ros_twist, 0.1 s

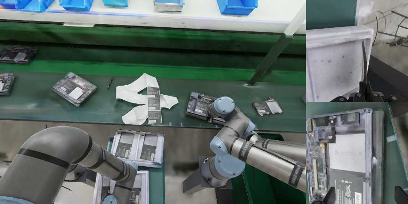R 318 -376 74, 37 -11 -92, -89 26 -38, 87. L -132 185 -78, 28 62 -73, -13 78 61, 5. Camera -193 -28 975, 54 0 -84, 4 -100 3

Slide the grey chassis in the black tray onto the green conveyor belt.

right_twist: {linear: {x: 0.033, y: -0.013, z: -0.093}, angular: {x: 0.00, y: 0.00, z: 0.00}}
right_gripper: {position: 0.088}
left_twist: {linear: {x: 0.000, y: -0.001, z: -0.032}, angular: {x: 0.00, y: 0.00, z: 0.00}}
left_gripper: {position: 0.000}
